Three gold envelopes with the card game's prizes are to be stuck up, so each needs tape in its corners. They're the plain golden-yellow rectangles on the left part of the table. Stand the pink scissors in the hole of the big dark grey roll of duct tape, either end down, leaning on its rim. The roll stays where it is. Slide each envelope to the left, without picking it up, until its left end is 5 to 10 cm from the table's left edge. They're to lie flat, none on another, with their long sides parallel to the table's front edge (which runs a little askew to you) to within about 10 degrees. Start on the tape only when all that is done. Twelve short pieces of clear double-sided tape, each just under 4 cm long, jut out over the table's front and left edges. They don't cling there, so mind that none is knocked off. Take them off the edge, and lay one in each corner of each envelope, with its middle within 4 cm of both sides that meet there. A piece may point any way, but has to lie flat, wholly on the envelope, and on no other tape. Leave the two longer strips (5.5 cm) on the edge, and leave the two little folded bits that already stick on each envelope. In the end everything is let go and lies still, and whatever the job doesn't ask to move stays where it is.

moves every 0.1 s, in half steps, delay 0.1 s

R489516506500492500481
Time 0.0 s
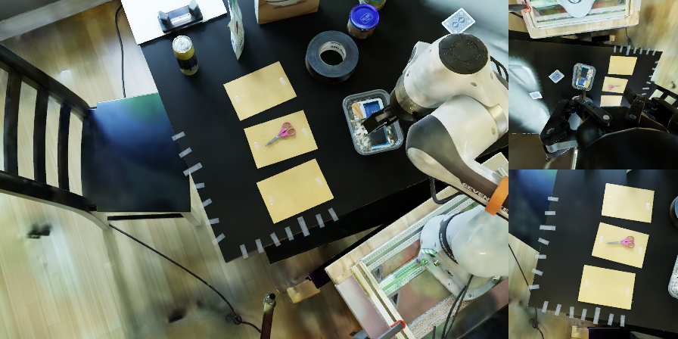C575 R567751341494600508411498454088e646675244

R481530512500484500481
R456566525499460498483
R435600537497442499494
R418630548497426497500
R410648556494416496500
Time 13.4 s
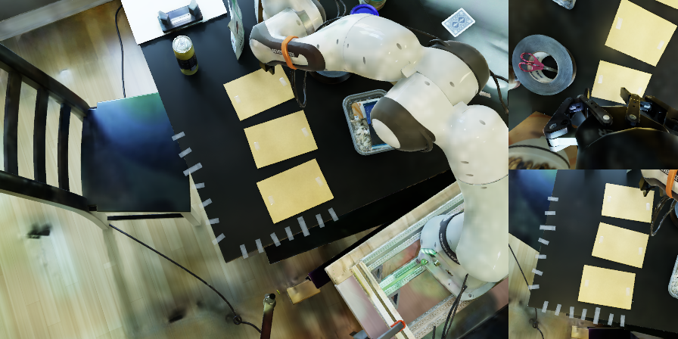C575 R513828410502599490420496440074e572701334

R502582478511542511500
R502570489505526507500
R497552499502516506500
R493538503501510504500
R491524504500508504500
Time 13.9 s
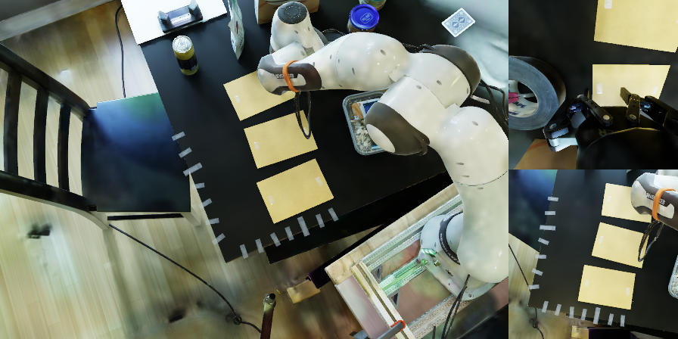C575 R514843406496600497410495456074e569703333

R489512504500508504500
R487504505500508504500
R487502505500508504500
R487502505500508504500
R487502505500508504500
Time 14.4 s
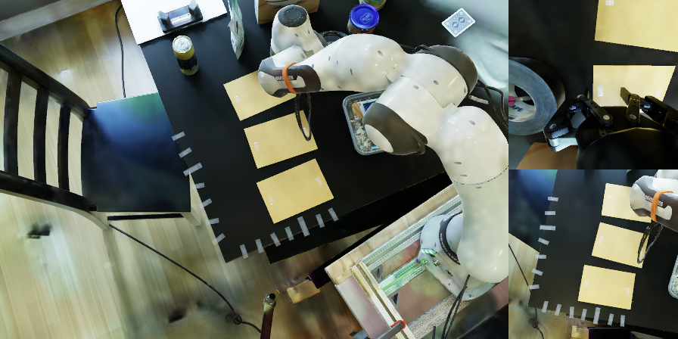C575 R514845406496600497410495456074e569705334

R489504504500506504500
R493504505
R497506503
R499504503
hold
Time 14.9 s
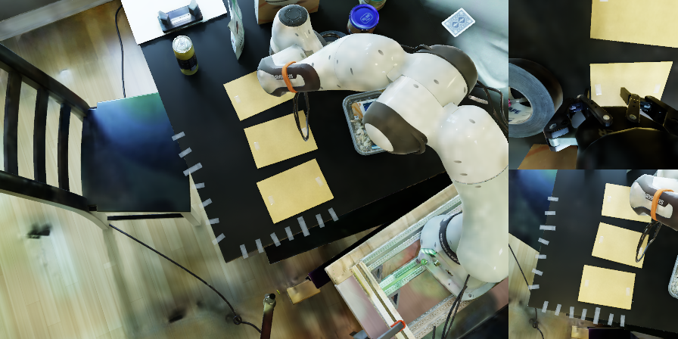C575 R513845406494600497409493459074e569705334

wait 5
R502502499
R501506497
R501508497
R501510497
R501510497
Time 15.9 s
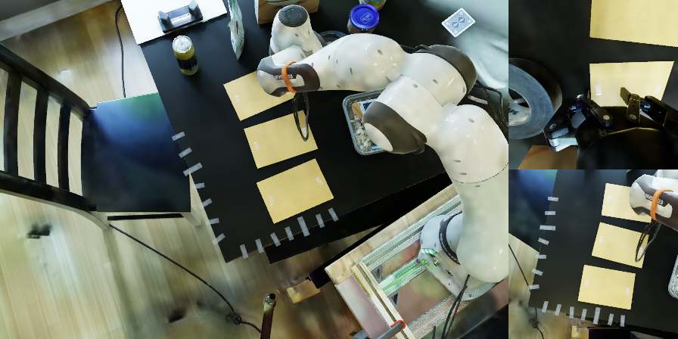C575 R513846406494600497409493459074e569706335

R502510499
R500508500
R500506500
R500504500
hold
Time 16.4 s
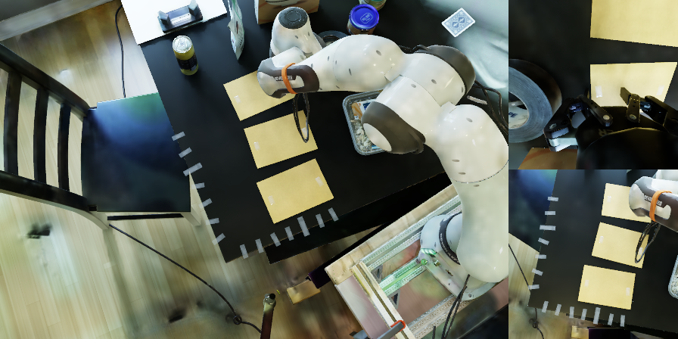C575 R513847406494600497409493459074e569706335

hold
hold
R498504501
R498506501
R500506500
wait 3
R501504502
R500506500
R500506500
R500506500
R500506500
R500506500
R500506500
R500506500
R500506500
R500506500
R497504497
R492500497
R485500493
R479500489
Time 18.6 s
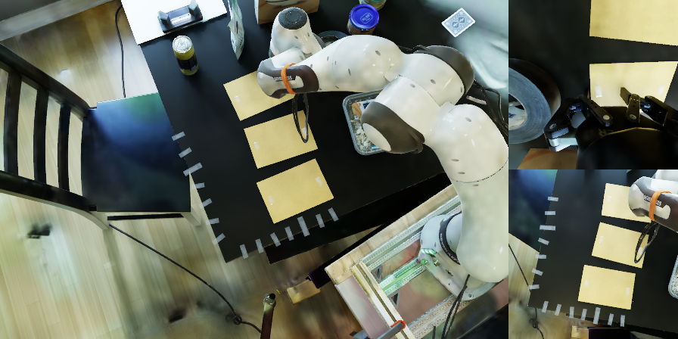C575 R512848406494600497409493459074e568707335

R473500485
R472500483
R470502482
R469502480499504498500
R471502479
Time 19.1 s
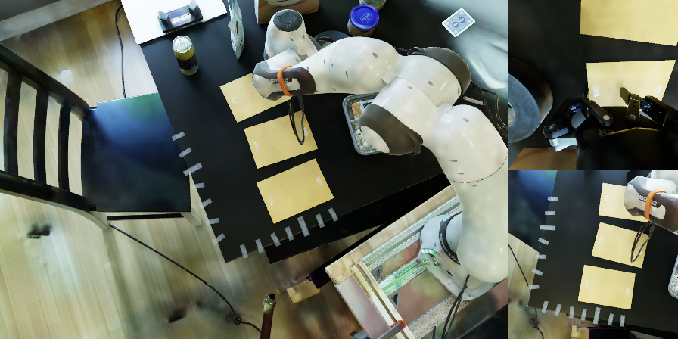C575 R508847405492600498409492459074e567708335

R473502478
R473502480
R500500500500500500500
R500500500
R504500500
